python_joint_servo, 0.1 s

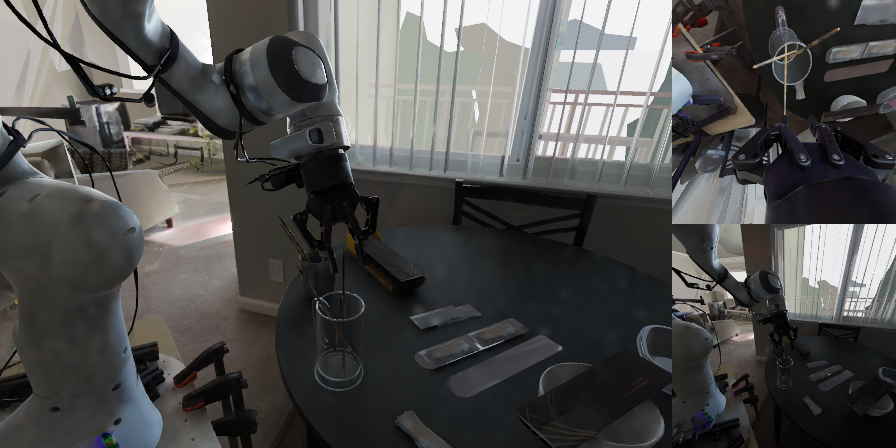R joints 30 -28 -26 -154 -43 116 139, 363 -75 270, -2 -43 -90, 95 -28 12, 43. Camera 52 -504 562, 51 76 -39, 83 -56 1
arm.servo_j([0.520, -0.486, -0.457, -2.689, -0.745, 2.027, 2.423])
arm.gripper.move(0.043)

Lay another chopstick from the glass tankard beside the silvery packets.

arm.servo_j([0.510, -0.461, -0.467, -2.777, -0.795, 2.142, 2.495])
arm.gripper.move(0.042)
